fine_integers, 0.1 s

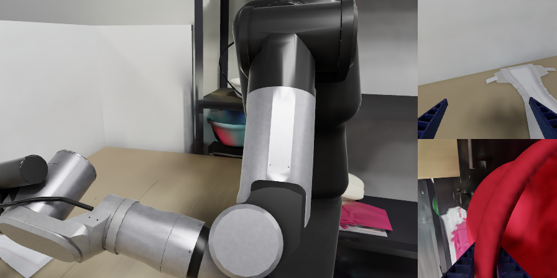R -40 -640 122, 3 -55 -84, -3 -84 54, 24. L 539 324 230, 93 -25 -26, -26 -97 -2, 103. Camera -19 725 520, 24 -93 -29, -97 -25 0
-4045,-64016,12161,25642,-302,513,2434,53899,32358,22979,23650,-3298,18077,10340

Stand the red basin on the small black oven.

-3652,-63989,11986,25723,-232,674,5402,53899,32358,22979,23650,-3298,18077,10340
